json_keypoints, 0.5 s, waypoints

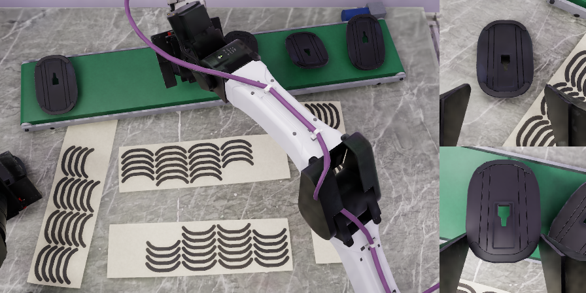R 501 52 112, 66 29 -70, 39 -92 -1, 79. L 231 382 87, 68 39 -62, 54 -84 6, 85. Camera 2 -5 863, 39 -1 -92, 3 -100 2
{"right": {"points": [422.1, 17.5, 195.2, 481.5, 97.9, 112.3, 520.5, 6.7, 111.2]}, "left": {"points": [148.9, 334.6, 161.4, 259.0, 337.4, 90.4, 202.4, 426.1, 84.4]}}

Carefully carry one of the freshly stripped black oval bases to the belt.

{"right": {"points": [422.4, 26.2, 169.4, 487.2, 98.6, 87.0, 519.8, 19.6, 87.6]}, "left": {"points": [147.9, 335.6, 148.1, 256.5, 339.6, 74.7, 199.5, 428.9, 71.7]}}
